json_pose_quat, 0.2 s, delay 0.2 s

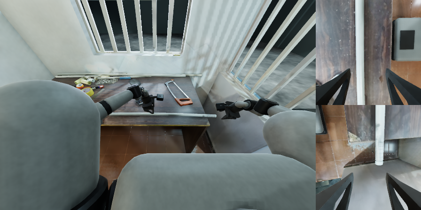R 491 -382 89, 26 19 -95, 96 -7 26, 56. L 535 95 93, 0 -35 -94, -100 2 0, 60. Base. Camera 63 58 622, 70 0 -72, 0 -100 0
{"right": {"position": [0.491, -0.382, 0.089], "rotation": [0.024, 0.712, 0.682, 0.163], "gripper": 0.056}, "left": {"position": [0.535, 0.095, 0.093], "rotation": [0.126, 0.690, -0.701, 0.125], "gripper": 0.060}, "base": [0.000, 0.000, 0.000]}

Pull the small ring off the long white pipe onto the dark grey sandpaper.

{"right": {"position": [0.511, -0.394, 0.060], "rotation": [0.026, 0.711, 0.685, 0.159], "gripper": 0.048}, "left": {"position": [0.550, 0.095, 0.053], "rotation": [0.124, 0.689, -0.704, 0.120], "gripper": 0.049}}
